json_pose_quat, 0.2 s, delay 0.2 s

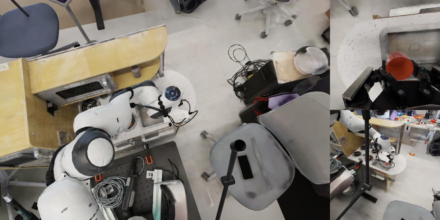R 557 -315 69, 11 -3 -99, 5 100 -2, 58. Camera 254 -196 1070, 28 -8 -96, -27 -96 0
{"arm": {"position": [0.557, -0.315, 0.069], "rotation": [0.057, 0.023, 0.998, -0.013], "gripper": 0.058}}

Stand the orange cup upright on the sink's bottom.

{"arm": {"position": [0.577, -0.258, 0.050], "rotation": [0.048, -0.092, 0.995, 0.003], "gripper": 0.046}}
